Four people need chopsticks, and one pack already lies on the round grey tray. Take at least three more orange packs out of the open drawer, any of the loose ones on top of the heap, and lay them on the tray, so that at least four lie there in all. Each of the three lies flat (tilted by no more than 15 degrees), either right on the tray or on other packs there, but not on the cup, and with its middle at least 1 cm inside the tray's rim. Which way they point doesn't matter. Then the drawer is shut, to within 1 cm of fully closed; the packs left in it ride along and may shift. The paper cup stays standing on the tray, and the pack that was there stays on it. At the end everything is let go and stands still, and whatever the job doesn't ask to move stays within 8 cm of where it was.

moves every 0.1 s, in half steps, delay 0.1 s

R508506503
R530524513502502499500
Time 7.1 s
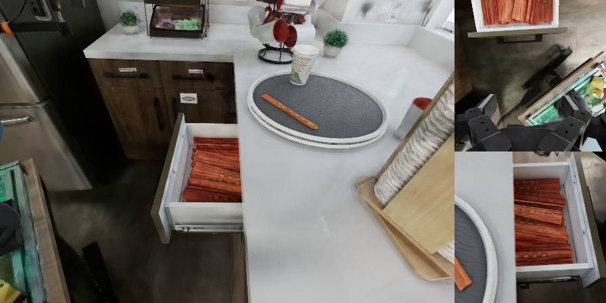C543 R431525356495600500494499400085

R562554525504504500500
R597592540507506501500
R627634555510510502500
R648674567512512503500
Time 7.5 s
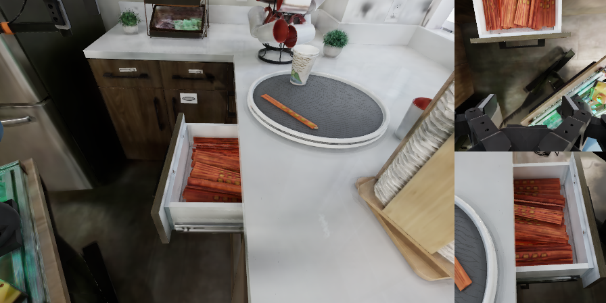C543 R438530359495600501493501400085

R659710576514514502500
R621674560512510501500
R615696562512512503500
R602714562514512502500
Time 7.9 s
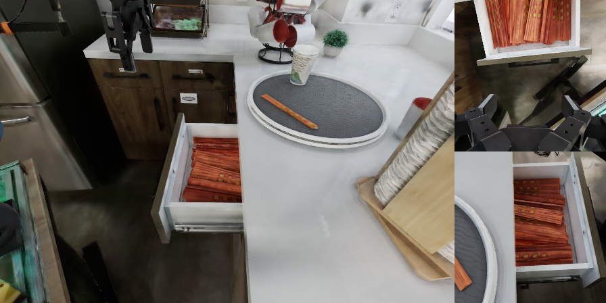C543 R456550367496600507488506401085

R597742564515514504500
R571696551512510503500
R557704549512510503500
R539702544512510503500
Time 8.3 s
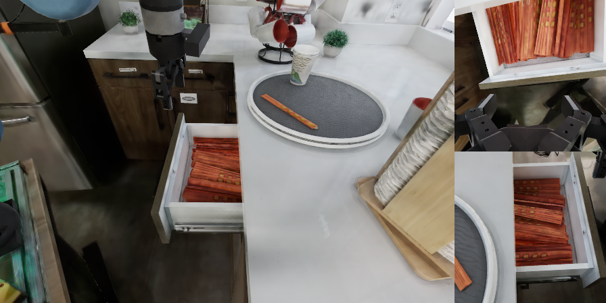C543 R468575374496599513483512402085

R528706542513512505500
R515696537513510505500
R503670531511510504500
R496630521508508503500
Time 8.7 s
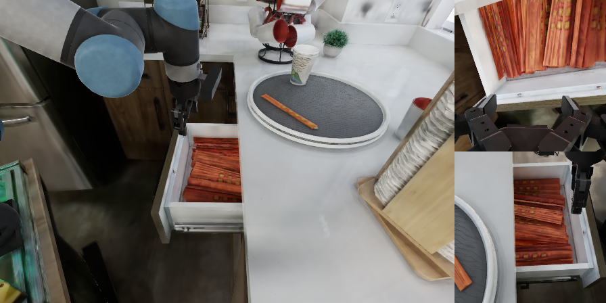C543 R473598379496598518479517404085

R493588514505504502500
R491554509
R491530504
R490518502
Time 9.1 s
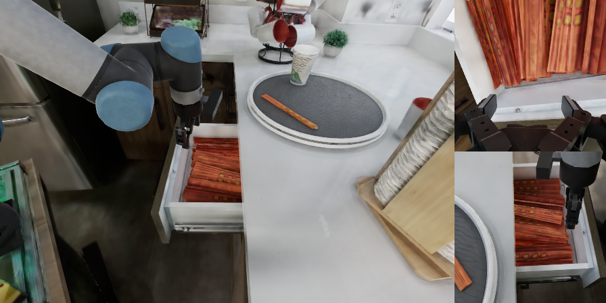C543 R474609381496598521476520405085

R492512501
R492508501
R494506501
R496502500
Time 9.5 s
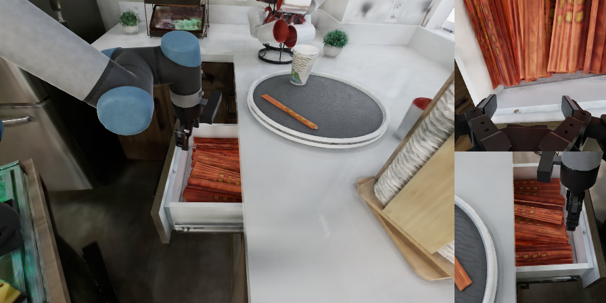C543 R473611381495598521476520405085

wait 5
R502496499
R502496499
R502496499
R503498501
R503498501
hold
hold
R501510502499500503460
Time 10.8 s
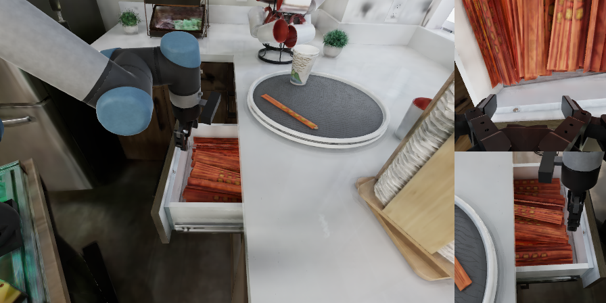C543 R472611381495598521476520405085

R500522504500498504460
R496532506501498506460
R495542509501496508490
R493546510501496508460
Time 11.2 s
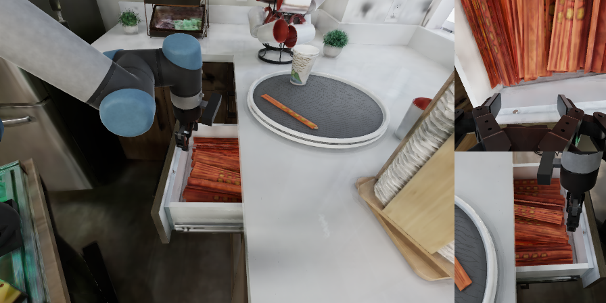C543 R472613381494598521476519405067

R493548510502494510469
R493538510503496507483
R495538509502496505484
R495536509502496505491
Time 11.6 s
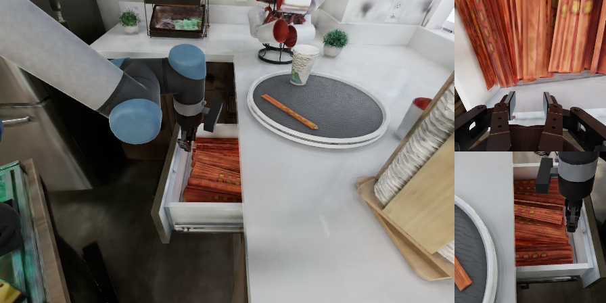C543 R472618382490597522477519405034

R494532507
R494532507
R496532506
R496530506
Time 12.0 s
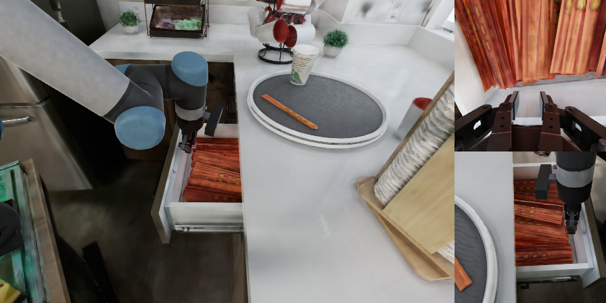C543 R471621383488597522478519404029

R496528506
R494526507
R494526505
R494526505
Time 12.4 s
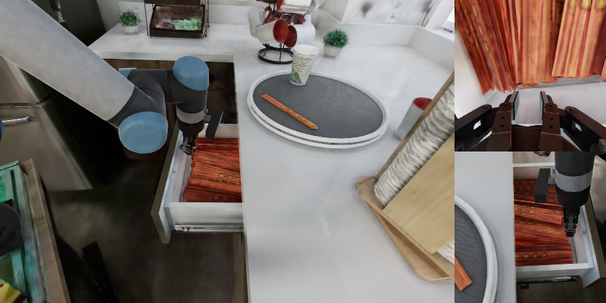C543 R472624384489597523478520404029

R493524503
R493524503
R493522503
R493520503
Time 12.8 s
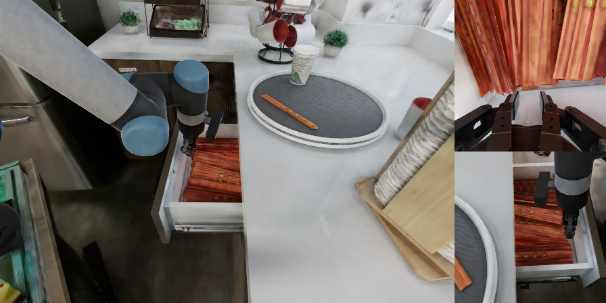C543 R472626384489597523479520404029

R493520503
R493518503
R492518501
R492516501
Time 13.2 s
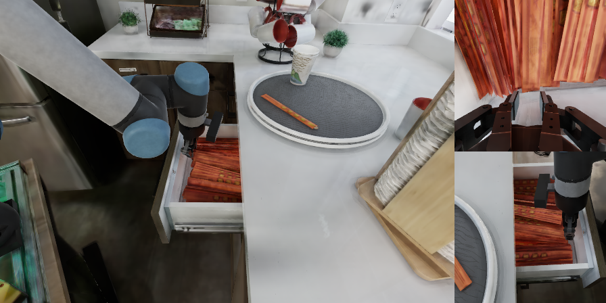C543 R472627385489597523479520404029

R492514501
R492514501
R492514501
R492516501
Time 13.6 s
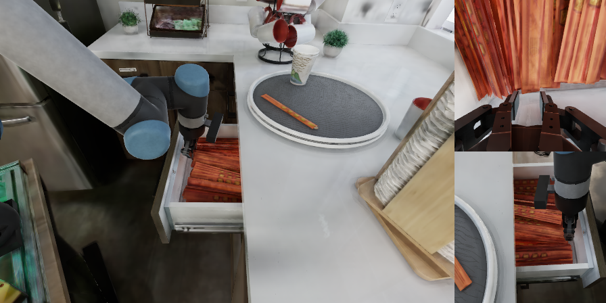C543 R472628385489597523479520404029

R492516501
R492516501
R493516503
R492514501
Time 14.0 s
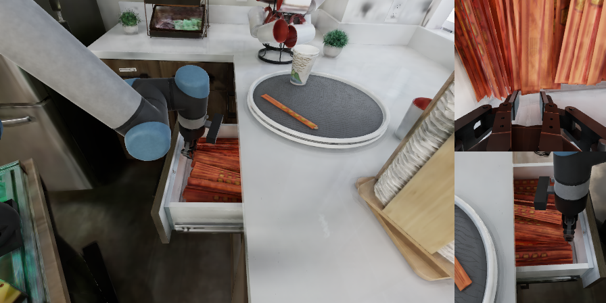C543 R472629385489597523479520404029

R492512501
R494510501
R494508501
R496508500
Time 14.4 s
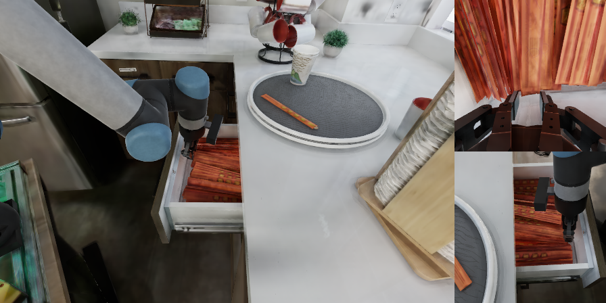C543 R472630385489597523479520404029

R496508500
R497506499
R497504499
hold
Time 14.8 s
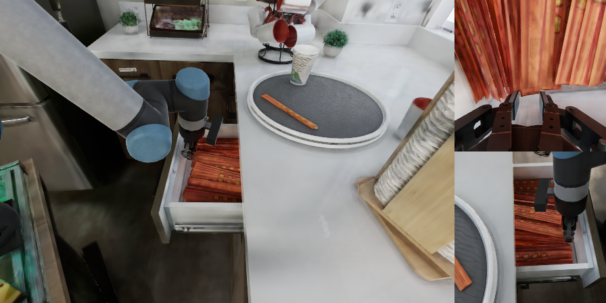C543 R472630385488597523478520404029

hold
hold
hold
hold
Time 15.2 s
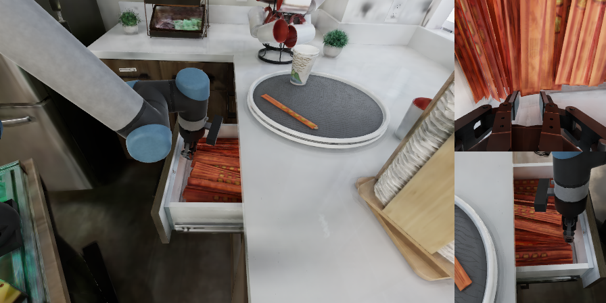C543 R471631385488597523478520404029

hold
hold
hold
hold
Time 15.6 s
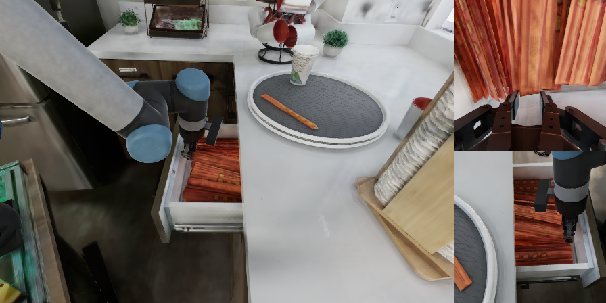C543 R471631385488597523478520404029

R500500500
R500502500
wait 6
R501500502500500500472
R501500502501500502472
R500500500501500502472
hold
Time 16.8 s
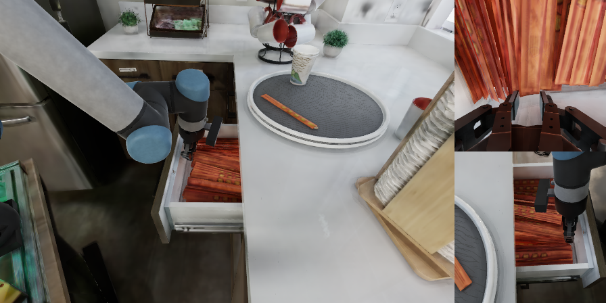C543 R471631385487597523478520404024

R502498499500500500481
R503498501500500500480
R503498501500500500480
hold
hold
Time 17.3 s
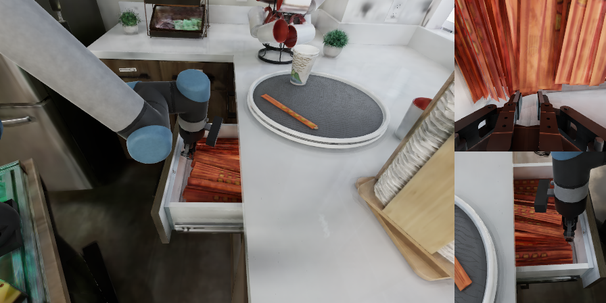C543 R471631385487596523478520404020

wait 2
R500488500500500504490
R500476500501500508490
R499476498501500508490
R500466500503500512490
R500460500504500514490
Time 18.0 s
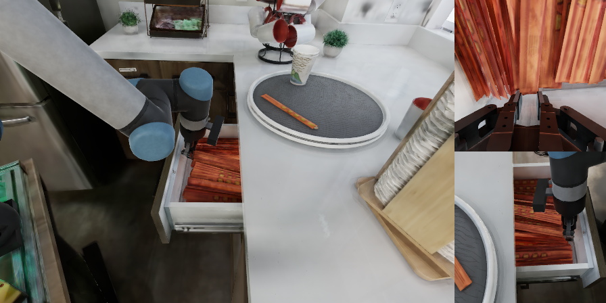C543 R471630385484596523478519404020

R500454500505500515490
R500448500504500518490
R500458500504500514490
R500470500501500508490
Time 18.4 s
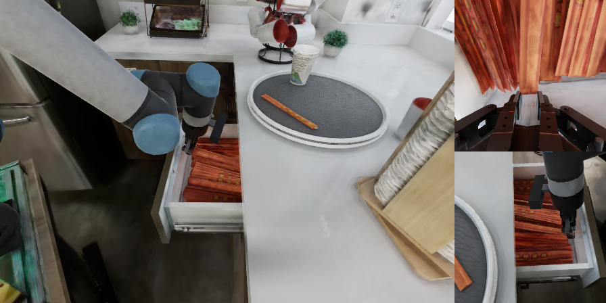C543 R471625385478594524476519405020

R500480500
R503488501
R503492501
R503494501
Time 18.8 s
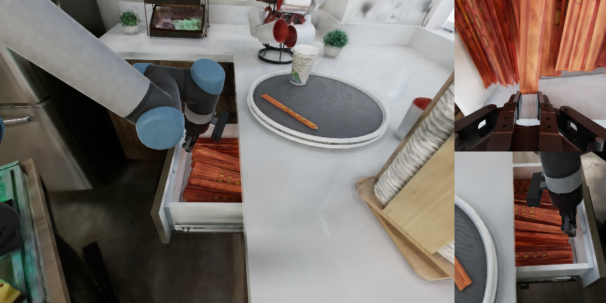C543 R471623385475594525476519405020

R502494499
R500496500
hold
hold
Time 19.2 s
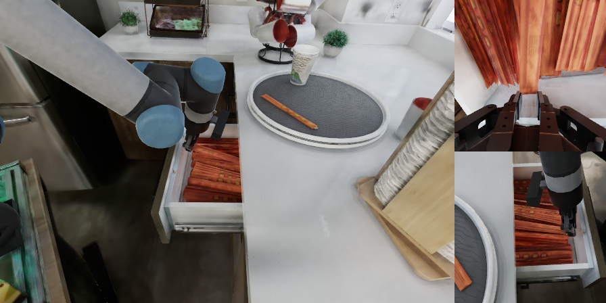C543 R471622385475594525476519405020

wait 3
R498490501502500505490
R497478499503500512490
R497466499505500515490
R498458501504500518490
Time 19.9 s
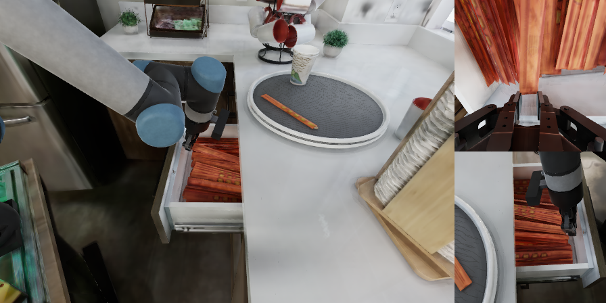C543 R471621385474593525476519405020

R496452502504500518490
R495450502504500518490
R491450504504500518490
R486452504506500517490
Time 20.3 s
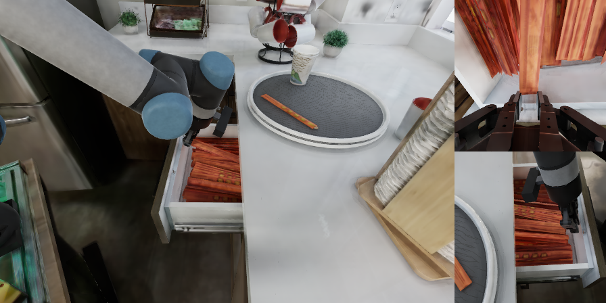C543 R470616385467590527474519405020

R481454506505500515490
R476458506504500514490
R470462507502500510490
R467466508501500508490
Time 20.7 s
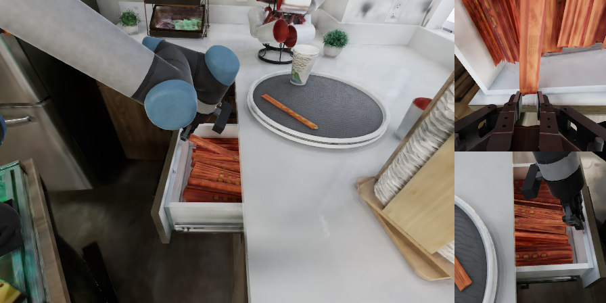C543 R468611386461588528473518405020

R463470510
R459474512
R455476511
R453478512502500504490
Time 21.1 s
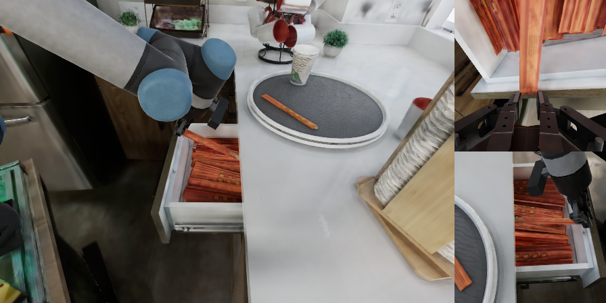C543 R464607387459586529473518406020

R453480512
R453480512
R451482513500500504490
R450482511
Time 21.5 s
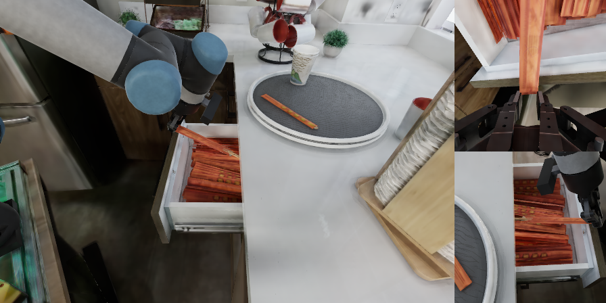C543 R459604388458586529472519406020

R452480510
R455480511
R463484510
R467480508499500492490
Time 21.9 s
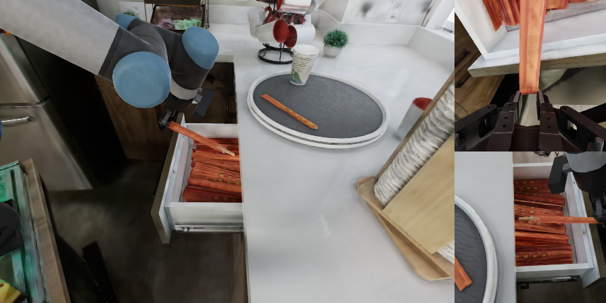C543 R454602389457586529472518406020

R468476508497500484490
R474468505493500470490
R480464505490500458490
R488462503489500450490
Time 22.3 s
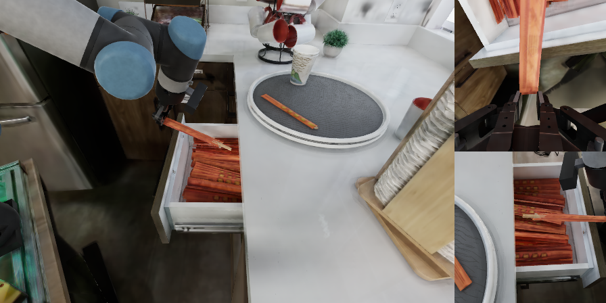C543 R450599390463588528473519405020

R494460501486500445490
R498460501487500442490
R500458500486500440490
R500468500489500455490
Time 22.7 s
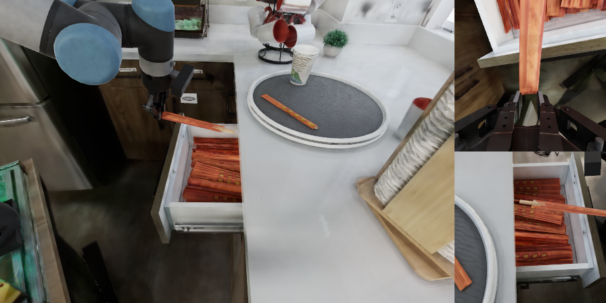C543 R450594390483596523478519404020

R498478501493500470490
R498488501495500485490
R496496502499500492490
hold
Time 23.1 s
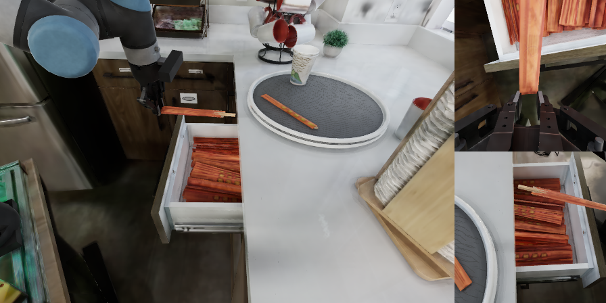C543 R450591390498598520481519404020

hold
hold
hold
hold
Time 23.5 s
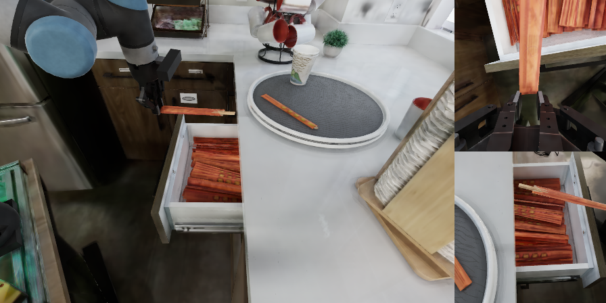C543 R450591390499598520481520404020

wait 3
R506498499
R520492506
R542484516
R571474527501498502490
R603466539502498504490
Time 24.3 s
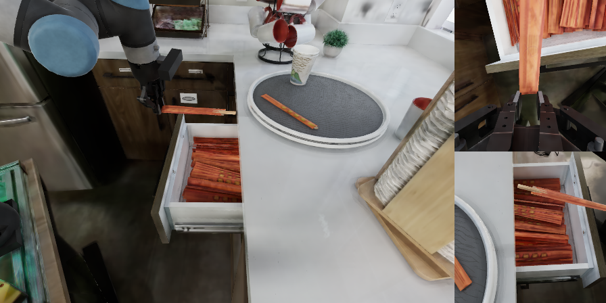C543 R451590391499598520481519404020

R631460549502496505490
R655454558502496505490
R677454563502494505490
R693454569502494505490
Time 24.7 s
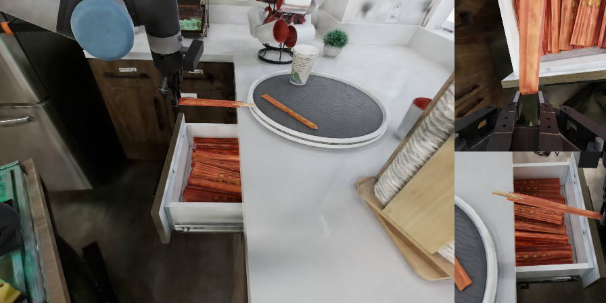C543 R465586396497598520482520404020

R707458572503494507490
R714464571503494507490
R717472569503494507490
R716480566505494506490
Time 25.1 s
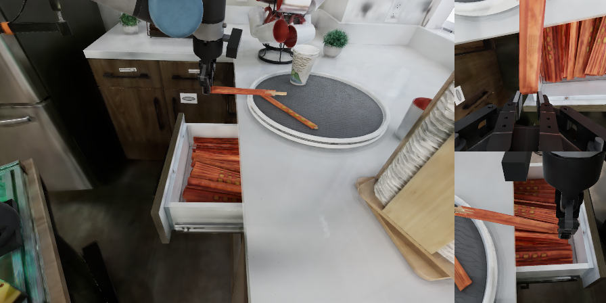C543 R488580405494598521484520403020

R710490562506494508490
R701500557506494508490
R688508552506494508490
R673518543505494506490
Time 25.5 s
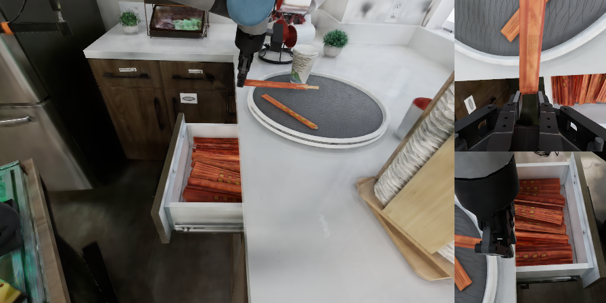C543 R513578413490597523486521403020

R657524537505494506490
R638528530504494505490
R620532523504494505490
R600532519504496505490
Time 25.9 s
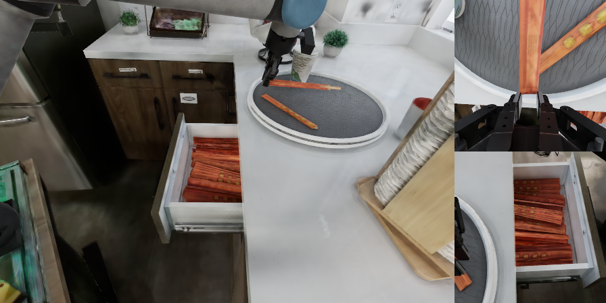C543 R532581418487596524488523403020

R582530512504496505490
R565528508
R545522504
R531516501
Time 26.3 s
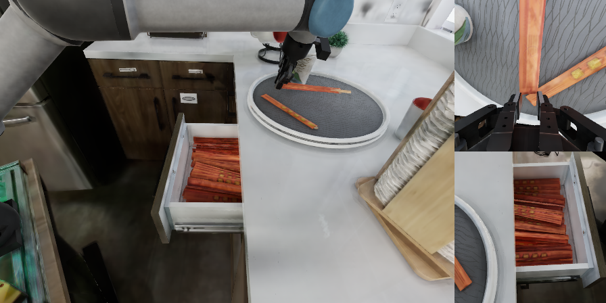C543 R542584420485595526489524404020

R520510500
R513506499
R507504497
R505504498
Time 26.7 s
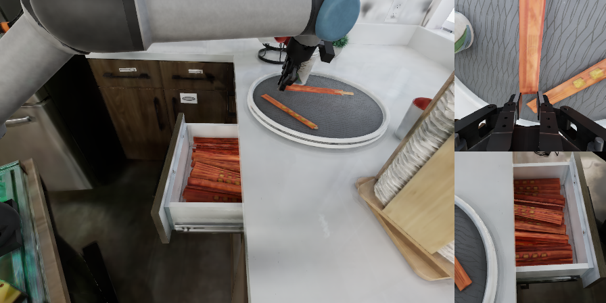C543 R545585421484595526489524404020

R505502496
R504502498
hold
hold
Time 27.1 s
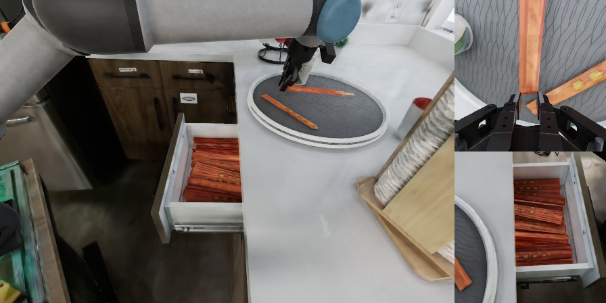C543 R545585420484595526489525404020

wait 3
R498510501
R498522501
R498528501
R498530501
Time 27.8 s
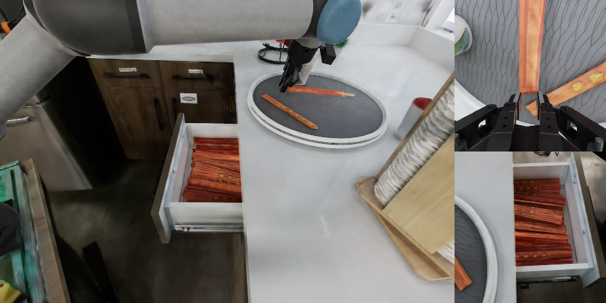C543 R546586420484595526489525404020

R497530499
R497530499
R497524499
R498518501
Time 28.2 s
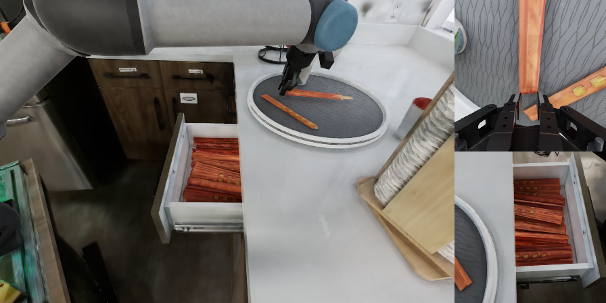C543 R546589420484595526489525404020

R498512501498500501514
R498508501498500501509
R497504499498500501509
R499500498500500500509
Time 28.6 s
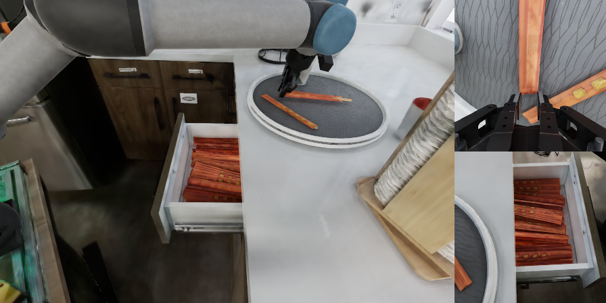C543 R546591420484595526489524404021

R501488497500500500506
R502476495
R503468492
R502460490
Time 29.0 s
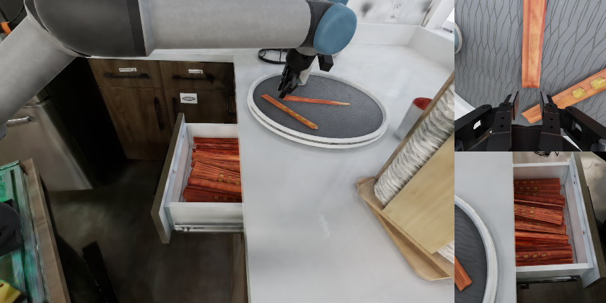C543 R546590420484595526489524404029

R498456490
R495452489
R491450489
R489448490
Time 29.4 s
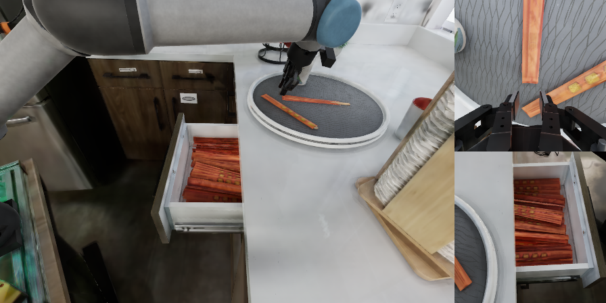C543 R545587419483595526489524404028

R487446490
R486448489
R484450489
R484450489
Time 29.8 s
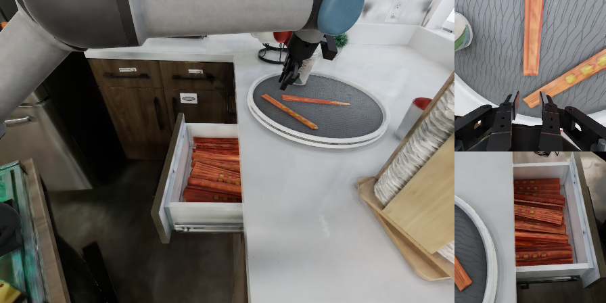C543 R544582418484595526489524404028

R487462490
R490470493
R494480496
R497486497
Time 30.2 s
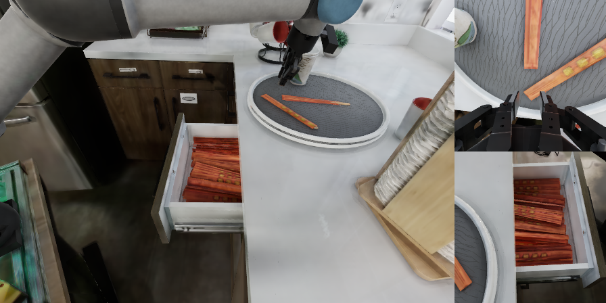C543 R543578417484595526489524404028

R498490496
R498490496
R499492498
R499494498
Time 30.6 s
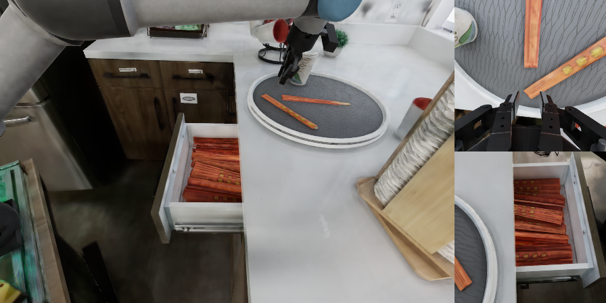C543 R543577417484595526489524404028

hold
hold
hold
hold
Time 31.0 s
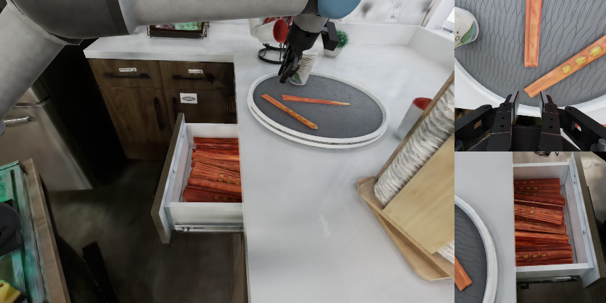C543 R542576417484595526489524404028

hold
R499502498
R495506494
R491508484
R483512472
R473516459502502499500
R461522447
